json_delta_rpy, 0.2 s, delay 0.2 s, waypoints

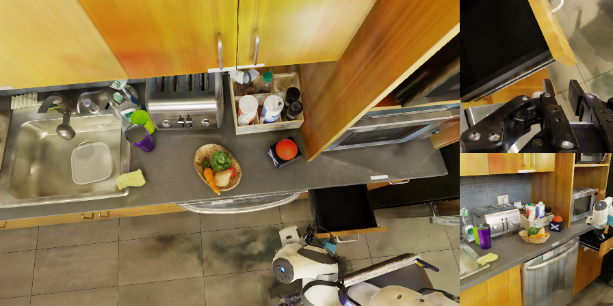R 303 136 26, 7 -55 -83, -71 56 -43, 23. Camera 435 425 1095, 28 -9 -96, -33 -95 -1

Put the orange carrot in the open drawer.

{"arm": {"position": {"x": 26.7, "y": 18.8, "z": 16.7}, "rotation": {"roll": 2.5, "pitch": -0.3, "yaw": -3.0}, "grip": 0.25}}
